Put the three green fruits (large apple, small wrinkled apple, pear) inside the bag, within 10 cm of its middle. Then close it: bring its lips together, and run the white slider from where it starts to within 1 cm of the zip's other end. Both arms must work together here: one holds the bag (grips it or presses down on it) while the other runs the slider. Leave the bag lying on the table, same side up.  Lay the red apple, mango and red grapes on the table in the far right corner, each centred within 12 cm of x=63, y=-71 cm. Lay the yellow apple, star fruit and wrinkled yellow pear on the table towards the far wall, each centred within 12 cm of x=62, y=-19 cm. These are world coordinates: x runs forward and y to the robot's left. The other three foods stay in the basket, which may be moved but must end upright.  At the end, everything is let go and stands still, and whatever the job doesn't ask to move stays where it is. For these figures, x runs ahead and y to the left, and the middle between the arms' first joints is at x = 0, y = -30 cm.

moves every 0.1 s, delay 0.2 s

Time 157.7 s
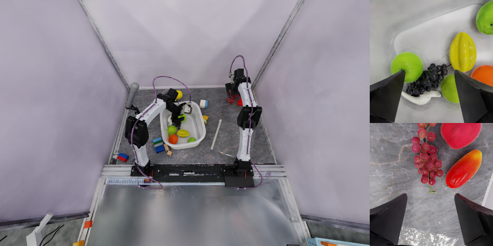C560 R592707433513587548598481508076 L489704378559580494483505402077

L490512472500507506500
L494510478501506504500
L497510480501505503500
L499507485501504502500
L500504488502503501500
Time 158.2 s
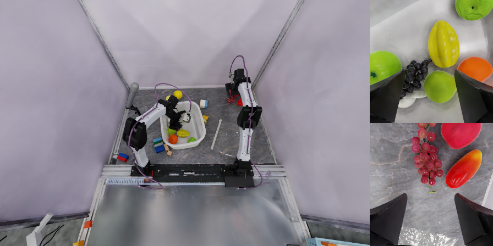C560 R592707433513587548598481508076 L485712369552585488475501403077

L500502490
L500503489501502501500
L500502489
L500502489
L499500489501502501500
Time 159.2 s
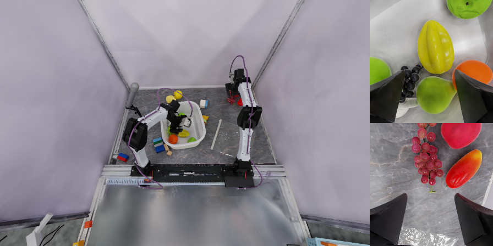C560 R592707433513587548598481508076 L485718366549586486472501404077

L499495493
L499497495
L498501496
L498503497
L498503497
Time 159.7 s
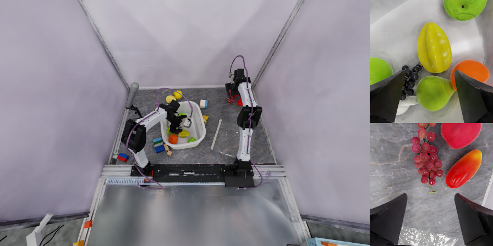C560 R592707433513587548598481508076 L486716365550586488471503404077

L499502498
L499502499
hold
hold
hold
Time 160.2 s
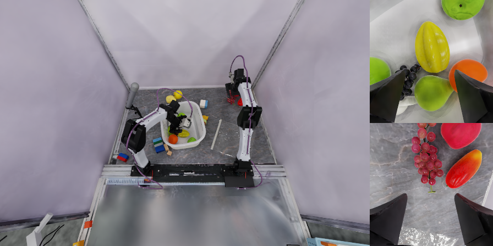C560 R592707433513587548598481508076 L485716364549586487471502404077

hold
L501504497500497500500
L501507495501494500500
L502506495501494500500
L503499501503495499500
L510503505504496498500
L513512505504496498500
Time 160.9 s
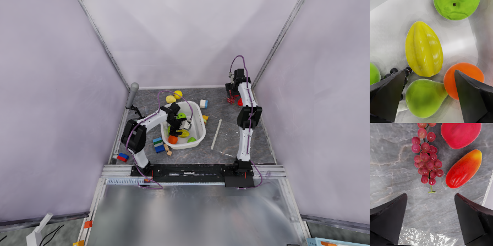C560 R592707433513587548598481508076 L485720361548587486472499404076

L514514503503497498500
L515515504502497499500
L513515506502497499500
L512516506501496499500
L510517504500497499500
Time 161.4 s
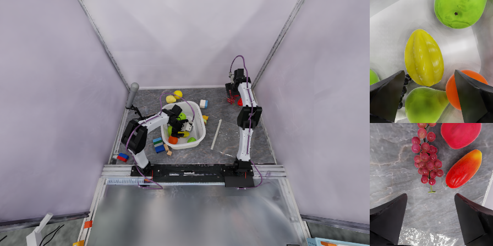C560 R592707433513587548598481508076 L488723360548587488472502404076

L510514505500497499500
L509513505501497499500
L508511504500497499500
L508511503
L507512503
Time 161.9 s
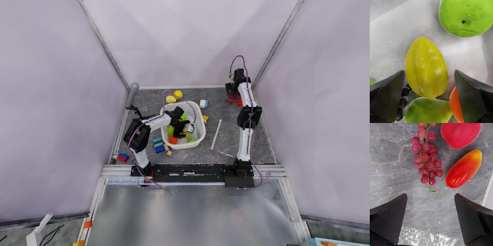C560 R592707433513587548598481508076 L490727360549587489473503404076

L507512503
L506510503
L504508503
L503506503
L502505503
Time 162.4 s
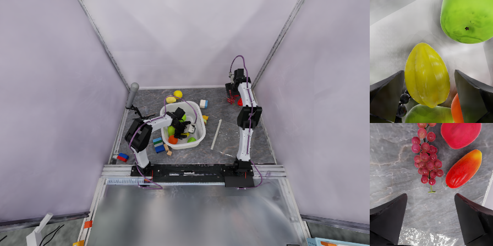C560 R592707433513587548598481508076 L492729360549586489473503404076

L502505502
L502505502
L502505502
L502504502
L501502501
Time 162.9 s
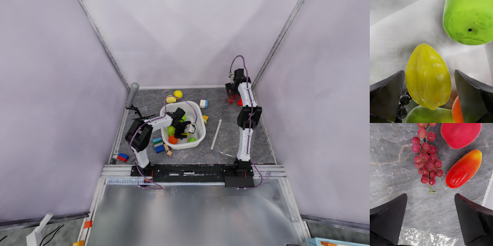C560 R592707433513587548598481508076 L493730361550586490474503403076

hold
hold
hold
L500499500500500500460
L500499500500500500460
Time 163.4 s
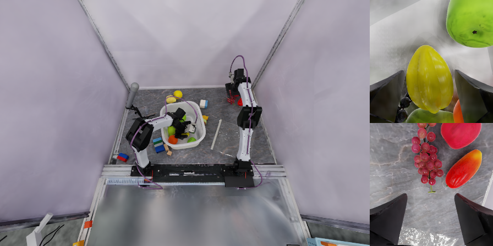C560 R592707433513587548598481508076 L493731361549586490475503403076

L500499500500500500460
L500499499500500500460
L500499499500500500460
L500499499500500500460
hold
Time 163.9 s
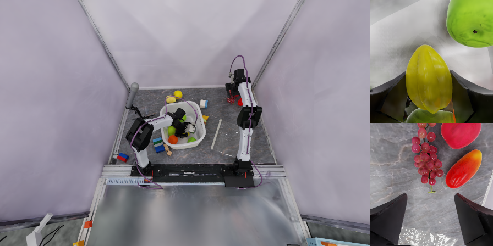C560 R592707433513587548598481508076 L493731361549586490476503403058

hold
L499482500
L499466500
L499445503501499500490
L500425509503497498490
L499420524505489496490
L494426532504482496490
L487441537502477497490
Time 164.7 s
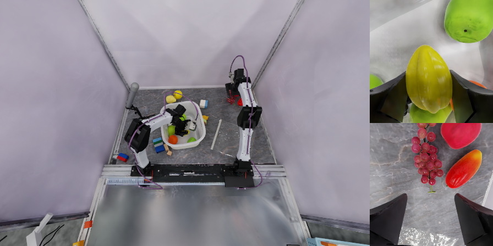C560 R592707433513587548598481508076 L493720362549587490476503403058

L482452542501473498490
L484467531501479499490
L490480518500487499490
L494492508499493500490
L496494505500496500490
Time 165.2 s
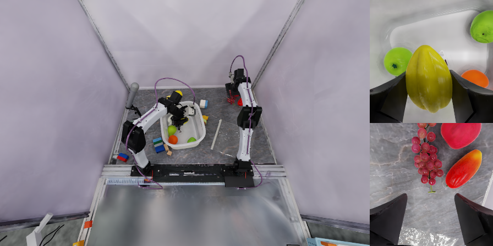C560 R592707433513587548598481508076 L492701374553584506499508400058

L497493507501497499490
L497493508
L497493508
L498494507
L500496504
